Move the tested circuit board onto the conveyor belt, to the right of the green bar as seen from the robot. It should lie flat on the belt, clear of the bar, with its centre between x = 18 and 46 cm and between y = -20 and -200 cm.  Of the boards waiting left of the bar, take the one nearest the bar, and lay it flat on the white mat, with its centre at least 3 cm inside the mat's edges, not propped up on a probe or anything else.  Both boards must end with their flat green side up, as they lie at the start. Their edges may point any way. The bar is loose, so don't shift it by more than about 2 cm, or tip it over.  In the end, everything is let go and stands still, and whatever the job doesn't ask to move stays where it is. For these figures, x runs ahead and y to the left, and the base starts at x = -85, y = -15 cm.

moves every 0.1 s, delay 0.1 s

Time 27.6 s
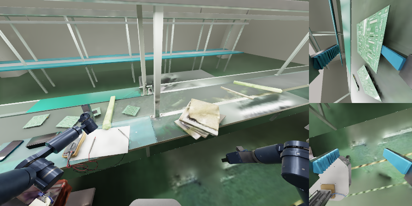C537 R606646309498595530600501502092e639625257 L355653415458552574527586456077e377610288 E500537

L500496500501500501472
L499497501500500500476
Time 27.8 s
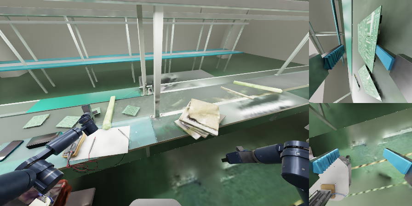C537 R606646309498595530600501502092e639625257 L355652415457550575526587458055e376611287 E500537

L499498500500500500494
hold
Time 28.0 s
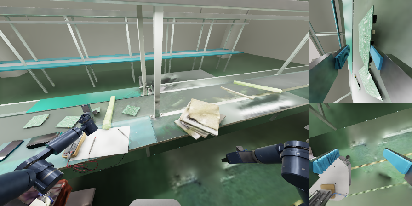C537 R606646309498595530600501502092e639625257 L355651416457550575526587458042e376611288 E500537

hold
hold
